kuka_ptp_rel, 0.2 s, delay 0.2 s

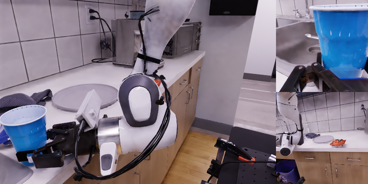R joints -26 45 36 -134 150 115 -20, 588 250 37, 82 56 -10, 57 -82 0, 68. Camera 177 443 317, 48 -80 -36, -86 -51 0

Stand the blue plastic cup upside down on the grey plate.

PTP_REL {A1 -0.88, A2 -4.06, A3 1.69, A4 -1.73, A5 1.47, A6 1.28, A7 1.69}
GRIP(69.0)
